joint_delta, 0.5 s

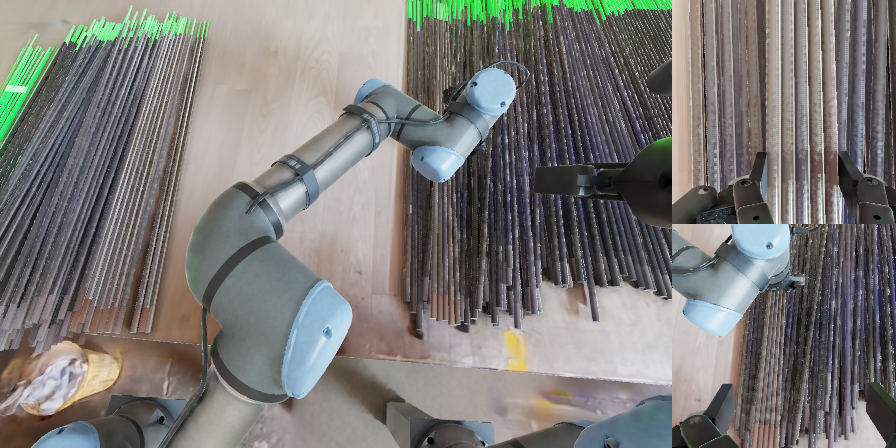R joints -72 -54 -111 -76 83 14, 379 -355 428, 49 3 -87, 2 -100 -2, 88. L joints -127 -151 -43 -64 98 -34, 664 -312 46, 24 -1 -97, -4 -100 0, 48. Camera 163 -100 796, 38 5 -93, 6 -100 -3

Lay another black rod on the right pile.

L500497494507500500460
